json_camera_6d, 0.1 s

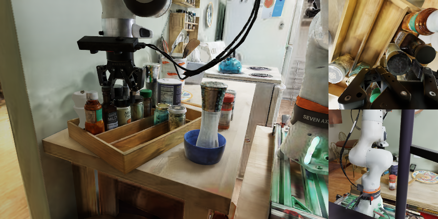R -123 -29 623, -2 94 33, -96 -11 26, 62. Camera 301, 3 -94 -34
{"arm": {"position": [-0.123, -0.029, 0.623], "rotation": [-0.280, 0.313, -0.908, -0.960, -0.114, 0.257], "gripper": 0.062}}

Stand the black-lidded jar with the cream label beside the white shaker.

{"arm": {"position": [-0.124, -0.024, 0.624], "rotation": [-0.287, 0.311, -0.906, -0.957, -0.126, 0.259], "gripper": 0.062}}
